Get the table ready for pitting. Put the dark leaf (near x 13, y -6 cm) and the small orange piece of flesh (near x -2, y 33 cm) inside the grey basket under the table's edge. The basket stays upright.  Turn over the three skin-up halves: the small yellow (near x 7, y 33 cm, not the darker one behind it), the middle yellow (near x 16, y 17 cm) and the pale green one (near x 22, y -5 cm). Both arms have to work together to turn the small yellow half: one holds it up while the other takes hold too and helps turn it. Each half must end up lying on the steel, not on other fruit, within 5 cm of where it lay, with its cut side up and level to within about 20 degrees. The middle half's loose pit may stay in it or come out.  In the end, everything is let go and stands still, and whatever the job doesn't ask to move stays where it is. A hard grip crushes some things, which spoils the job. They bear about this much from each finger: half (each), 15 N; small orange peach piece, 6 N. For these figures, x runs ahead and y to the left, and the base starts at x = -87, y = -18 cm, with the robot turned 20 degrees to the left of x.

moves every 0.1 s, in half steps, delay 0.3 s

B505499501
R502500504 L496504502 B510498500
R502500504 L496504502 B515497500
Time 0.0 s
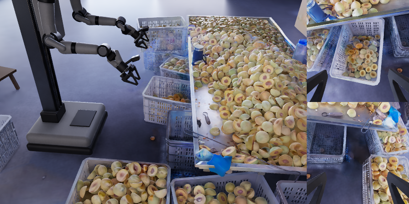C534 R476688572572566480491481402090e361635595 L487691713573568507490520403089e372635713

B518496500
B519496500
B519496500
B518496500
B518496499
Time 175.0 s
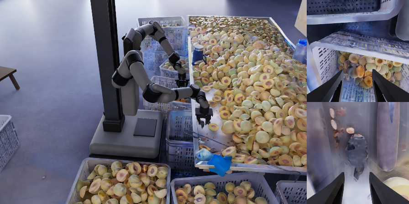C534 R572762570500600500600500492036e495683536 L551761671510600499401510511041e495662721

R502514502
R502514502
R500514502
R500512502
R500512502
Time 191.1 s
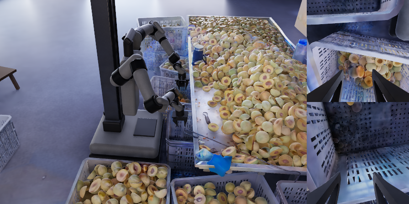C534 R543788598513599499597487480048e496702540 L551761671510600499401510511041e495662721

done
